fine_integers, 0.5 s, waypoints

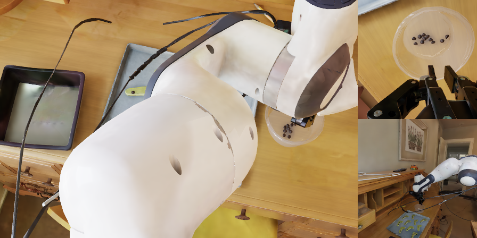R 649 -242 82, -7 -21 -97, 89 -46 3, 16. Camera 323 -14 843, 36 3 -93, 8 -100 0
64876,-24232,8153,25548,15481,-2604,1618

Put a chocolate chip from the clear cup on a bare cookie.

65151,-23856,1923,25652,15419,-2635,1644
